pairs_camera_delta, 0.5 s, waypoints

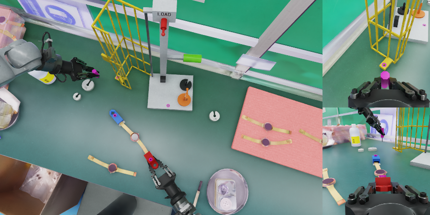R -40 217 930, -57 -69 44, 80 -58 14, 30. L -271 -142 958, 63 6 77, 20 95 -23, 17. Camera 997, 0 -24 -97

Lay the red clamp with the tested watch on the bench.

R: position x=+3 y=+9 z=+10 rotation rx=-0.9 ry=+0.8 rz=-0.1 grip=-2 | L: rotation rx=+0.0 ry=+0.0 rz=-0.1 grip=-17
